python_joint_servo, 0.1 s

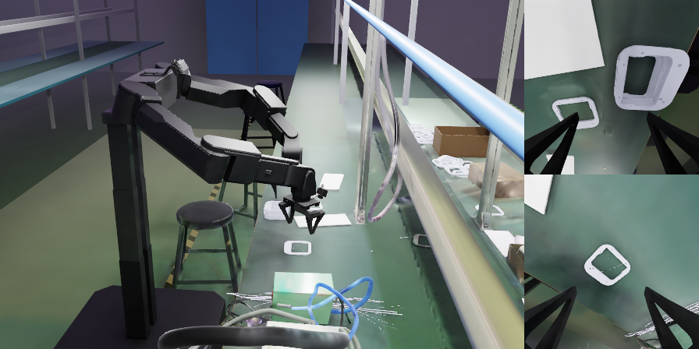R joints -70 36 89 -67 -75 13 73, 525 -243 85, 0 0 -100, 71 -70 0, 99. L joints 73 -18 -102 68 69 -30 -66, 475 61 60, -1 0 -100, -100 -7 1, 99. Camera 560 -1766 809, -10 93 -34, 99 10 0
right.servo_j([-1.218, 0.632, 1.552, -1.165, -1.310, 0.222, 1.273])
right.gripper.move(0.099)
left.servo_j([1.281, -0.308, -1.777, 1.184, 1.200, -0.528, -1.144])
left.gripper.move(0.099)

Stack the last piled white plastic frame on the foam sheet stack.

right.servo_j([-1.215, 0.630, 1.551, -1.159, -1.319, 0.228, 1.275])
right.gripper.move(0.100)
left.servo_j([1.300, -0.300, -1.766, 1.030, 1.216, -0.603, -1.117])
left.gripper.move(0.100)
